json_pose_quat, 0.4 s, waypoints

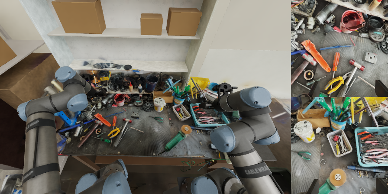R 375 -363 437, 50 1 -87, 0 -100 -1, 87. L 450 329 395, 34 -9 -93, 23 -96 18, 87. Camera -49 12 985, 67 0 -74, 2 -100 2
{"right": {"position": [0.375, -0.363, 0.437], "rotation": [0.004, -0.966, -0.001, -0.259], "gripper": 0.087}, "left": {"position": [0.450, 0.329, 0.395], "rotation": [0.071, 0.975, 0.131, 0.167], "gripper": 0.087}}

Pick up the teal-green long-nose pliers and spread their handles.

{"left": {"position": [0.559, 0.201, 0.312], "rotation": [0.063, 0.948, 0.306, 0.066]}}
